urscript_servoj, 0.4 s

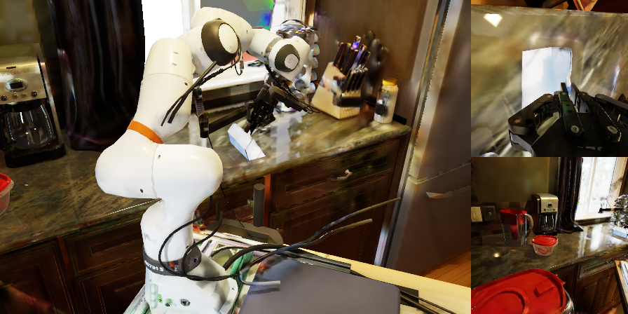R joints -73 46 -36 -76 42 82 -66, 615 10 86, -39 40 -83, -55 62 56, 9. Camera -615 -390 708, 82 30 -49, 34 -94 0
servoj([-1.2810, 0.8109, -0.6293, -1.3216, 0.7390, 1.4369, -1.1546])
rq_move(229)

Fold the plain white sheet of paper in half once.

servoj([-1.4566, 1.0439, -0.5584, -0.9749, 0.7739, 1.3371, -1.1535])
rq_move(255)
